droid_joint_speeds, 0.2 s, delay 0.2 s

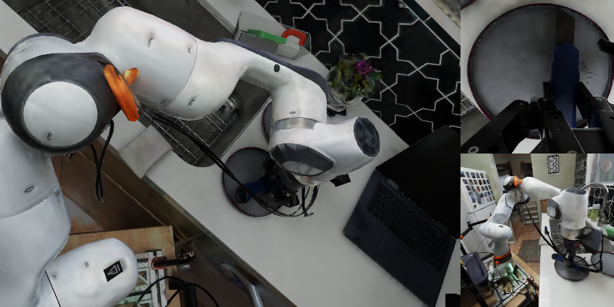R joints 21 47 -100 -128 50 107 154, 459 191 50, -2 1 -100, 20 -98 -2, 30. Camera 1 0 856, 40 29 -87, 92 -12 38

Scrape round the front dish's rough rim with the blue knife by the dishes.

[0.01, 0.17, -0.05, -0.08, 0.12, -0.09, 0.03, 1.00]
